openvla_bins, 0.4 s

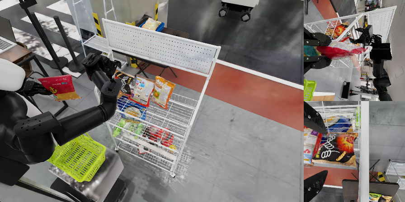R -237 -182 1194, 19 19 96, 34 -93 11, 97. L -597 -70 1034, 98 4 19, 8 81 -59, 16. Camera 1043, 0 -62 -79

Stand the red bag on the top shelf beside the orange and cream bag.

121 123 96 128 128 128 254 128 128 128 128 128 128 0
